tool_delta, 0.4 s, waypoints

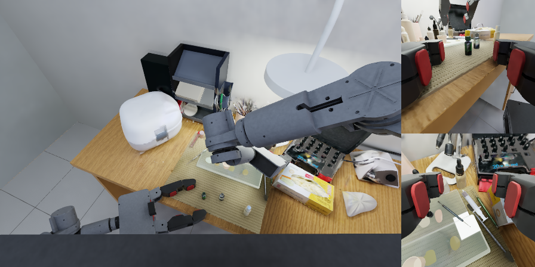R 296 659 464, 55 67 50, 67 1 -74, 106. L -16 734 288, 95 4 30, 30 6 -95, 106. Base. Head 0 50. Camera 758, 0 76 65, 100 0 0

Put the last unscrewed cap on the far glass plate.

R487502518500499500481 L500500500500500500499 B500500500
